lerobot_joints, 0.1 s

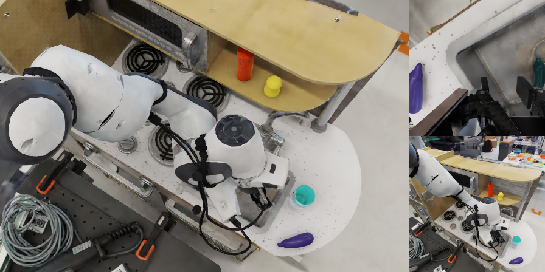R joints 21 73 -37 -102 59 157 -22, 545 -251 31, -3 -25 -97, 47 85 -23, 40. Camera 287 -270 1078, 29 19 -94, 56 -83 0
{"j1.pos": 21.0, "j2.pos": 73.5, "j3.pos": -37.0, "j4.pos": -101.6, "j5.pos": 58.8, "j6.pos": 156.9, "j7.pos": -21.7, "grip.pos": 45}

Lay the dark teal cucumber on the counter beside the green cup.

{"j1.pos": 16.9, "j2.pos": 73.1, "j3.pos": -32.3, "j4.pos": -97.8, "j5.pos": 60.1, "j6.pos": 158.8, "j7.pos": -29.6, "grip.pos": 45}
